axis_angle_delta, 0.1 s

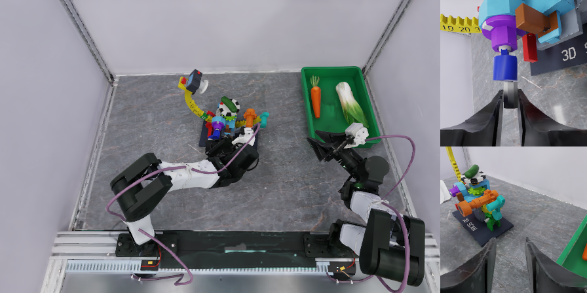R 295 -234 202, 75 64 15, 65 -76 0, 33. L 323 95 111, 91 26 -32, -12 -59 -80, 15. Camera -149 24 948, 48 4 -88, 1 -100 -4

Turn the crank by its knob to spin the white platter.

right position: 0.0 0.0 0.0; gripper: 3.3
left position: 1.1 0.0 0.4; rotation: -0.86 -0.42 0.30 3.4; gripper: 0.0
